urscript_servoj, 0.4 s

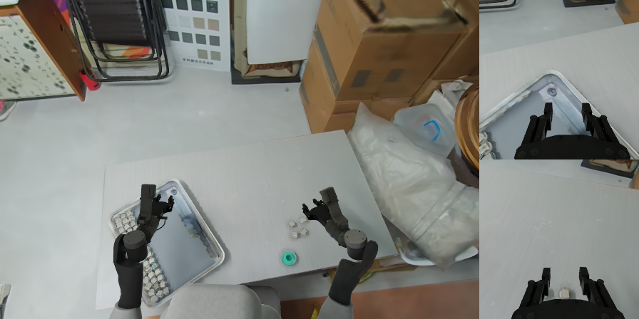R joints -4 14 24 -117 -23 50 66, 441 -301 205, 73 32 -61, 41 -91 2, 38. L joints 12 14 -5 -128 -20 60 2, 457 247 210, 82 -8 -56, -9 -100 1, 39. Camera 52 -44 1221, 50 1 -87, 2 -100 0
servoj([-0.0771, 0.2395, 0.4160, -2.0476, -0.3998, 0.8645, 1.1499]) # right
rq_move(119) # right
servoj([0.2016, 0.2527, -0.0928, -2.2280, -0.3433, 1.0419, 0.0352]) # left
rq_move(119) # left

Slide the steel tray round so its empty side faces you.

servoj([-0.1527, 0.3628, 0.3234, -2.0806, -0.2757, 0.8131, 1.1618]) # right
rq_move(122) # right
servoj([0.2637, 0.2527, -0.1531, -2.2443, -0.4325, 1.0121, 0.1067]) # left
rq_move(120) # left
